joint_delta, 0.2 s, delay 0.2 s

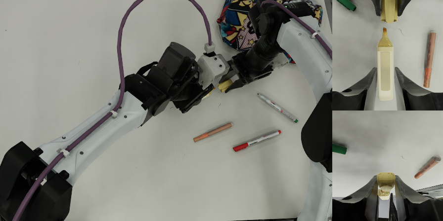R joints 6 135 114 -77 -14 72, 405 -177 54, -16 25 -96, -90 -43 4, 23. L joints -41 123 93 -21 19 14, 369 -84 72, 23 -65 -72, -89 -43 10, 23. Camera 143 0 758, 27 -1 -96, -4 -100 -1

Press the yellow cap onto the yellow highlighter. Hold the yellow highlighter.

R505488495509496505477 L500500500500500500477
